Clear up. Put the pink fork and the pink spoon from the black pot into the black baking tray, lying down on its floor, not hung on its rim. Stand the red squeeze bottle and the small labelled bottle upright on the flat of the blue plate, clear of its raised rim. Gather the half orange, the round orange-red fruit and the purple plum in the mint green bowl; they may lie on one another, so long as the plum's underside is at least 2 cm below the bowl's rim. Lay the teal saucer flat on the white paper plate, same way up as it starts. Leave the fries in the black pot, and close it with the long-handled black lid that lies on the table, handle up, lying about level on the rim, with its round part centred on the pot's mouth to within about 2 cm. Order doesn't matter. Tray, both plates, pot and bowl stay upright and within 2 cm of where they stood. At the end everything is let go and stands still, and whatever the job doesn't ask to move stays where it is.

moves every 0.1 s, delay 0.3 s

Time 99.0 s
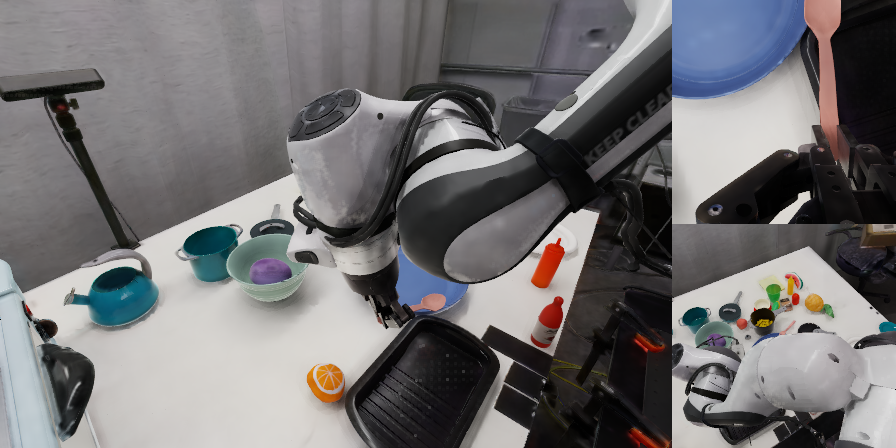C532 R519600339526594522552505415013e602472316

R506533463499494495490
R498529483500498498490
R492526493
R489520498
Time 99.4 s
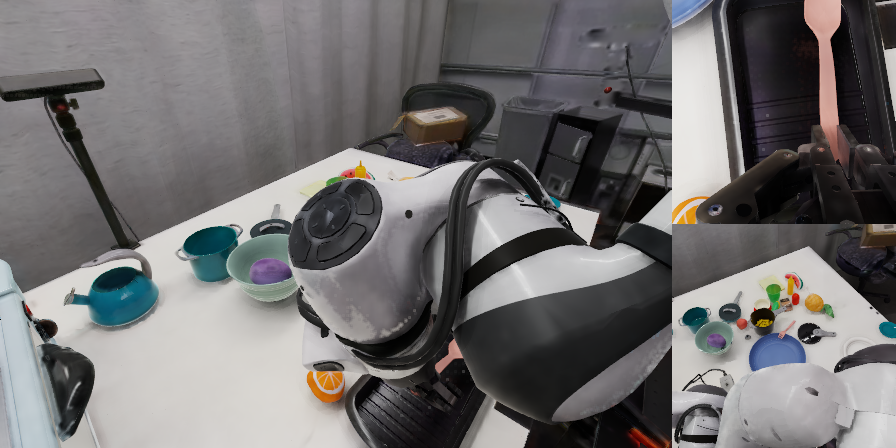C532 R528607318533591525565497424013e600473310

R488517498
R487513499
R487511499
R487508499
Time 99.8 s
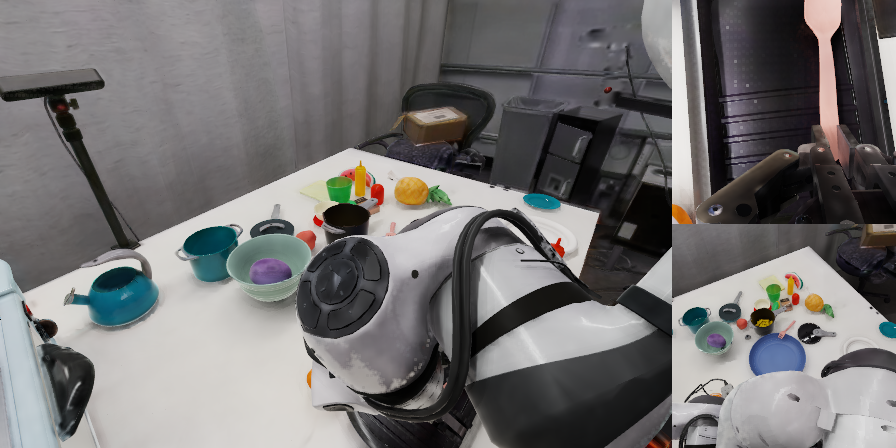C532 R530615315535590526566496425013e597476309

R486505499
R486504500499501501516
R486503500499501501516
R486503499499501501516
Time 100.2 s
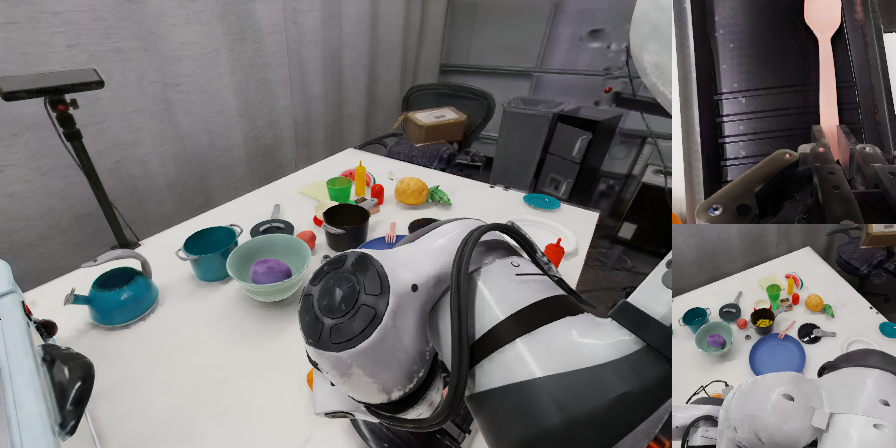C532 R530617315535590526566496425013e596477309

R486503499499501501507
R487503498
R490503498
R494502498
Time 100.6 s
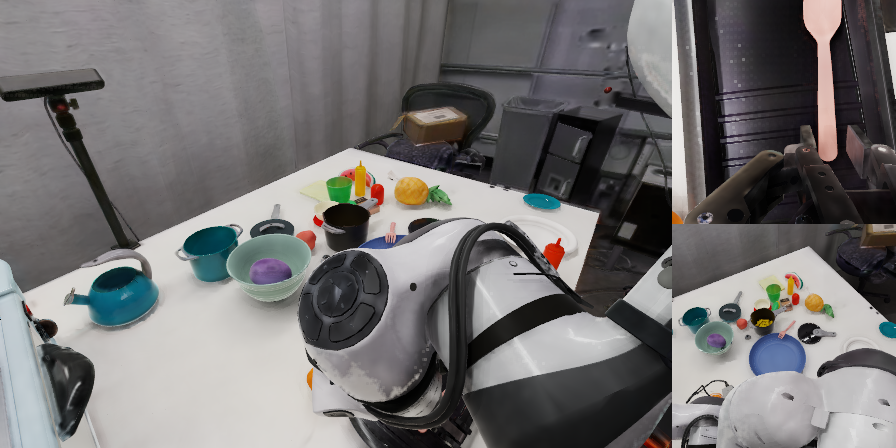C532 R529617315534590526566496425029e596478309

R498501498
hold
R502498499
R503497500
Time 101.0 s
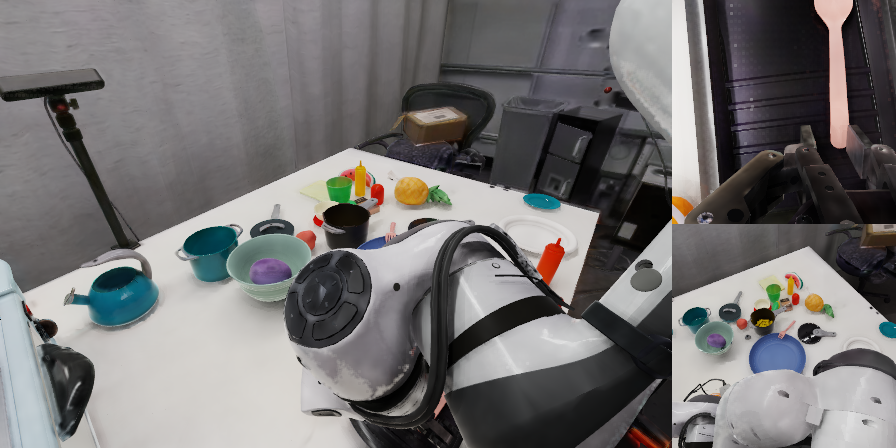C532 R526618315534591525566496425029e594479310

R503497500
R503497501
R502497501
R502497501
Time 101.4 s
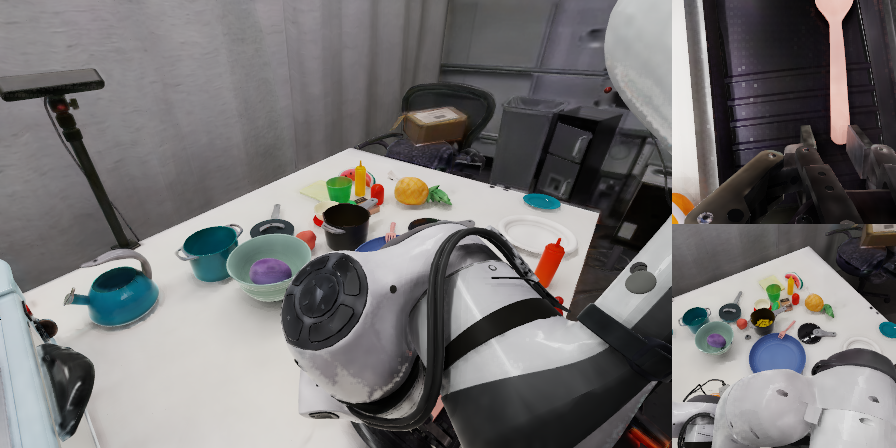C532 R526618315534591525566496425029e594480310

R501498500
R501498500
R501498500
R501498500
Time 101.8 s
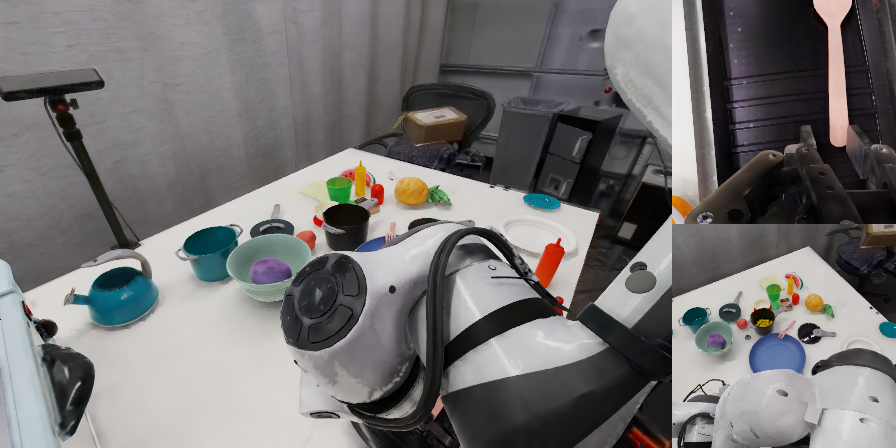C532 R526618315534591525566496425029e594480310

R501498500
hold
hold
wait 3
R496488502
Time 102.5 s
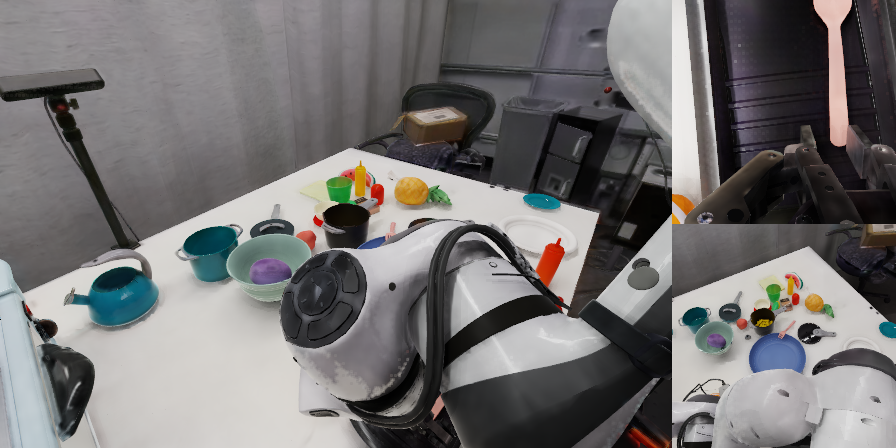C532 R526618315534591525566496425029e594479310

R490476504
R472468510499509508515
R455464515497518516515
R448470518495528521528
R446477519493533524518
R446484519491535524533
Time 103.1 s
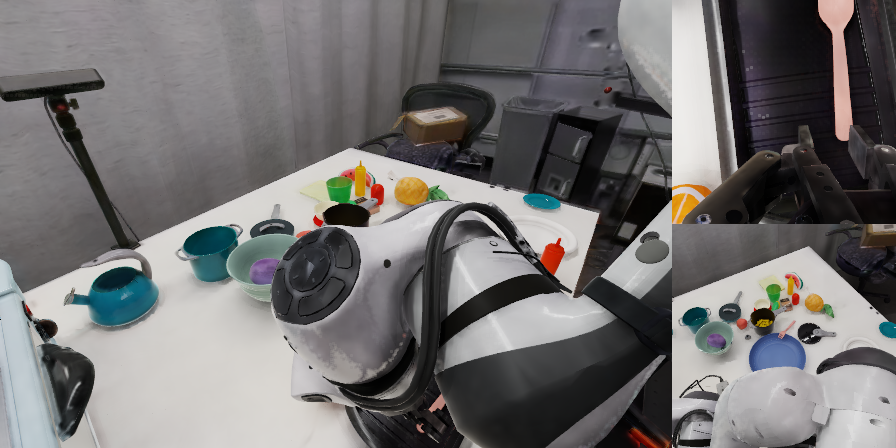C532 R522612317532592524563499422037e596478310

R445488518490536524524
R449490516490531520522
R454491514491525515512
R467495509494516510508
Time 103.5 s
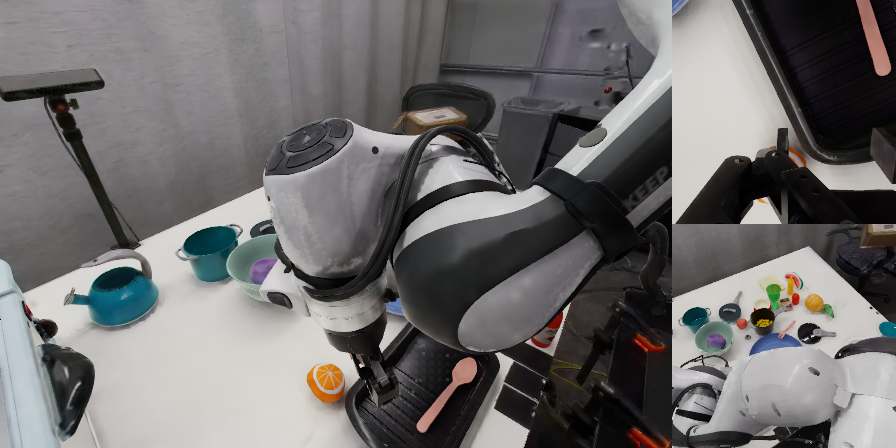C532 R508603322515598511534505406067e599475314

R477499504497509506500
R485504501498504503500
R488506500498502502500
R489507500
